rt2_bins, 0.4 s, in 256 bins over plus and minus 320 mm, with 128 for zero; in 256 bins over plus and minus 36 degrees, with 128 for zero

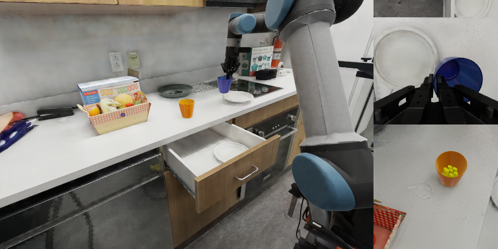R 621 -412 347, 3 9 -99, 28 95 10, 5. Camera 148 513 583, 58 -67 -45, -77 -63 -5

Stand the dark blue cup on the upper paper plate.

0 116 101 123 128 128 128 255
